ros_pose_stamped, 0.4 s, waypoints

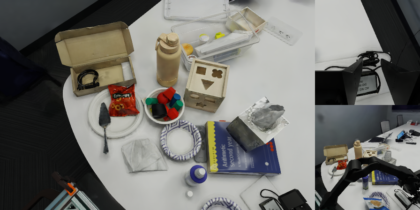R 399 -369 73, 34 -35 -87, -46 -87 17, 35. Camera 156 3 761, 32 29 -90, 66 -75 0
pose: {position: {x: 0.3987, y: -0.3687, z: 0.0727}, orientation: {x: 0.945, y: -0.211, z: 0.211, w: 0.136}}
gripper: {position: 0.0351}

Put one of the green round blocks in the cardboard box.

pose: {position: {x: 0.3999, y: -0.3702, z: 0.0881}, orientation: {x: 0.943, y: -0.210, z: 0.218, w: 0.141}}
gripper: {position: 0.0409}
